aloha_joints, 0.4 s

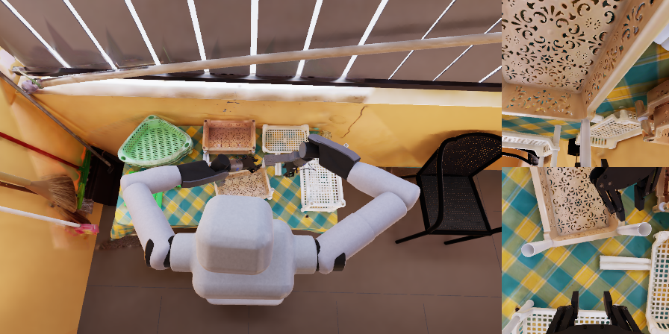R joints 91 57 -114 -107 30 36 49, 359 -175 189, -1 21 -98, 100 4 0, 31. L joints -59 35 97 -93 113 -23 -4, 411 -48 132, 32 -64 -70, 87 49 -5, 26. Camera 7 -9 1309, 31 -1 -95, 2 -100 1
[-1.028, 0.613, 1.689, -1.629, 1.976, -0.398, -0.075, 0.36, 1.580, 0.997, -1.992, -1.861, 0.531, 0.627, 0.858, 0.44]

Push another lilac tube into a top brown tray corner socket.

[-0.806, 0.838, 1.464, -1.853, 1.443, -0.265, -0.438, 0.37, 1.580, 0.997, -1.992, -1.861, 0.531, 0.627, 0.858, 0.45]
